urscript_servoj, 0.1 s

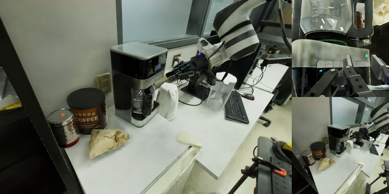R joints -6 10 -6 -125 90 135 -123, 658 -15 398, 65 58 -50, -67 74 0, 36. Camera 419 514 658, 46 -69 -55, -80 -59 7
servoj([-0.1107, 0.1753, -0.1082, -2.1741, 1.5781, 2.3571, -2.1459])
rq_move(150)

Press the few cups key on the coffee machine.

servoj([-0.1086, 0.2212, -0.1036, -2.1190, 1.5765, 2.3640, -2.1325])
rq_move(151)
